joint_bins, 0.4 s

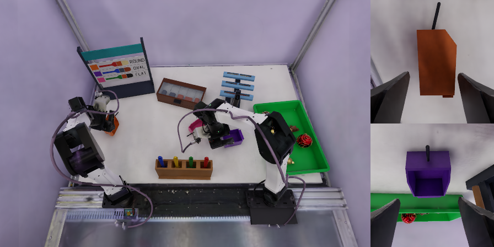R joints 43 111 81 -68 14 -58, 274 -142 82, 6 -25 -97, 98 22 1, 86. L joints 29 98 59 -25 25 39, 345 439 63, 55 -16 -82, -27 -96 1, 72. Camera -157 29 973, 48 2 -88, 0 -100 -3

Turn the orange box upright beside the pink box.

128 128 128 128 128 128 255 127 128 127 129 128 127 209
